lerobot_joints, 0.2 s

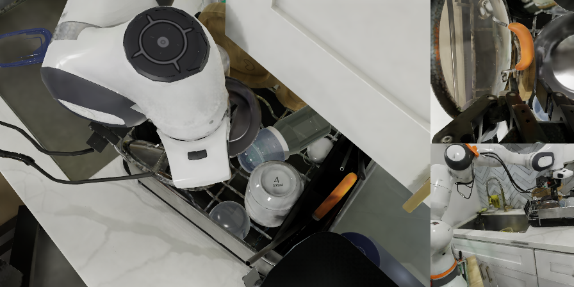R joints 35 30 -49 -86 35 109 20, 703 -1 136, 9 15 -98, 65 74 17, 28. Camera 692 -313 780, 3 46 -89, 100 -7 0
{"j1.pos": 34.5, "j2.pos": 30.1, "j3.pos": -48.9, "j4.pos": -85.8, "j5.pos": 35.5, "j6.pos": 109.1, "j7.pos": 20.2, "grip.pos": 32}

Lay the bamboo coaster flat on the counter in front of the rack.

{"j1.pos": 34.5, "j2.pos": 32.1, "j3.pos": -48.6, "j4.pos": -86.1, "j5.pos": 35.9, "j6.pos": 112.3, "j7.pos": 20.7, "grip.pos": 31}
